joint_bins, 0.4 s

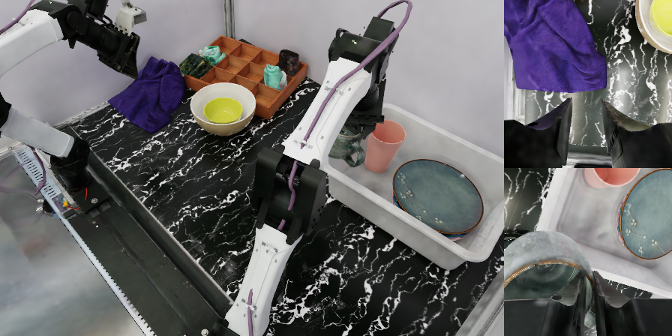R joints 16 125 142 -77 2 -16, 469 -193 246, 50 9 -86, 47 -86 18, 6. L joints 23 61 59 -48 11 13, 257 387 201, 66 7 -75, 10 -99 0, 30. Camera -109 -472 823, 45 48 -76, 73 -68 0

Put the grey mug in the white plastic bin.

111 159 170 122 113 99 0 128 128 128 128 128 128 90
